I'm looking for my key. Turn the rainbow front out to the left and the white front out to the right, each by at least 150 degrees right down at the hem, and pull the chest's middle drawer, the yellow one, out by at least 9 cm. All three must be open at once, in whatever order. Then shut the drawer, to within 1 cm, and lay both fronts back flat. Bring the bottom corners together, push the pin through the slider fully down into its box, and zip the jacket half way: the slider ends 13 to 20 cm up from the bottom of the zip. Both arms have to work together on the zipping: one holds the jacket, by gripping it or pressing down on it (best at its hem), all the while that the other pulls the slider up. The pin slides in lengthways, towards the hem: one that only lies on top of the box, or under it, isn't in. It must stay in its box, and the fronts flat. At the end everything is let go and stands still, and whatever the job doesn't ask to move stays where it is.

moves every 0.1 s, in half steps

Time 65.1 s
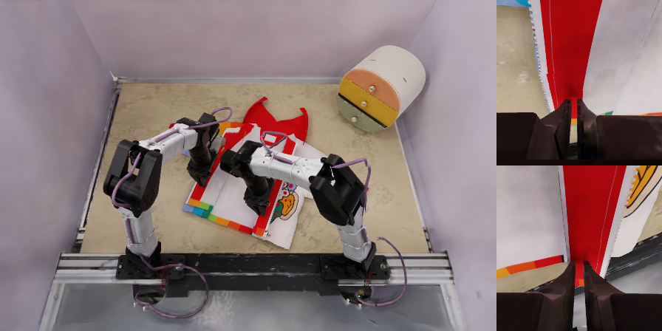C562 R511729330526596490591473469007 L461736358509600496594490468007

R492502498
R493500497
R493500497
R493500497
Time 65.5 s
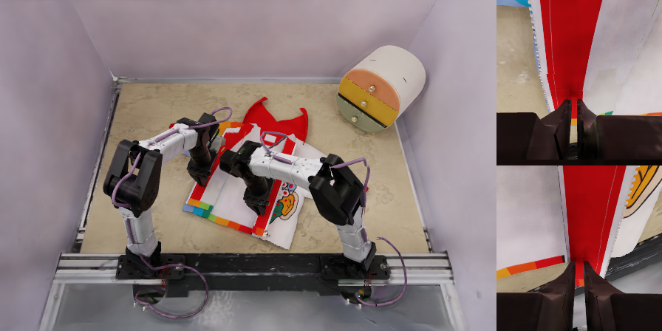C562 R511729330526596490591472469007 L461736358509600496594490468007

R493500497
R498498497
R499496496
R501496497
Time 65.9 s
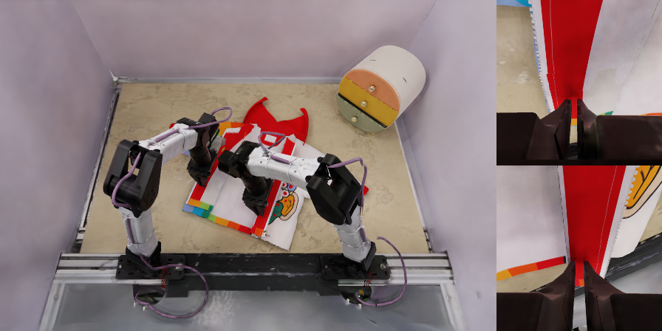C562 R511730330527596490590471468007 L461736358509600496594490468007

R499496498
hold
hold
hold
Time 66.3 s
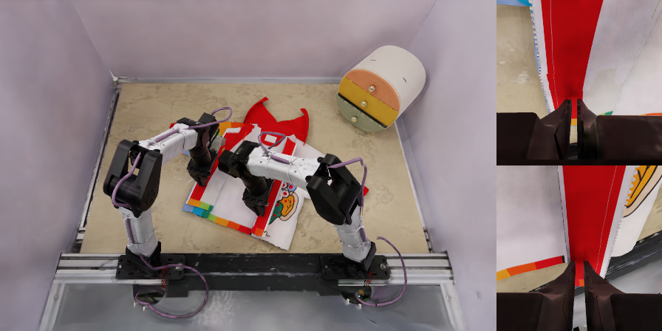C562 R511729330527596489590471468007 L461736358509600496594490468007

hold
R497500499498500501515
R497500499498500501515
R497500499498500501514
hold
